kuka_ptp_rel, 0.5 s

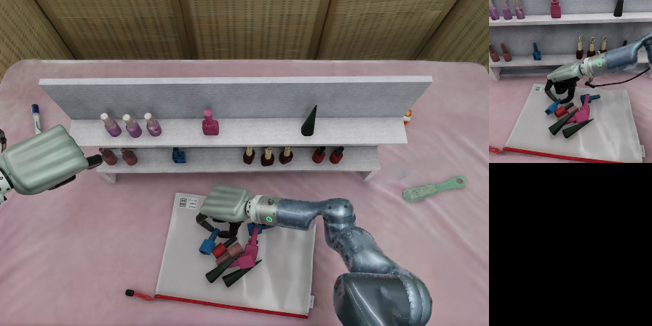R joints 79 -114 -27 -22 -103 55 64, 374 44 19, -69 33 -65, 43 90 0, 13, tips -26 97 108, -47 115 132, -43 80 86, -55 81 70, -70 83 57. L joints -60 -42 14 -84 108 62 -13, 434 272 251, 7 -10 -99, 54 -83 12, 23, tips 5 95 115, 22 119 139, 25 80 89, 38 82 73, 54 83 61. Camera 222 -27 857, 36 1 -93, 2 -100 0

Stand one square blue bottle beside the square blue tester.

R: PTP_REL {A1 7.30, A2 19.05, A3 12.69, A4 -37.96, A5 14.23, A6 -9.93, A7 -45.63}
R: GRIP(0.0)
L: GRIP(30.7)
